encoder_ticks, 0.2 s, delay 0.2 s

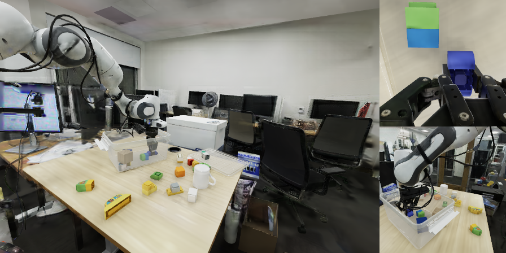R joints 8 52 -1 -81 2 134 28, 716 87 20, 0 0 -100, 35 94 -1, 32. Camera 139 -595 403, 79 56 -23, 59 -81 6
2138,2645,2036,1123,2069,3577,2362,32

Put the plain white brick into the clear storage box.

2138,2598,2036,1105,2068,3548,2362,43
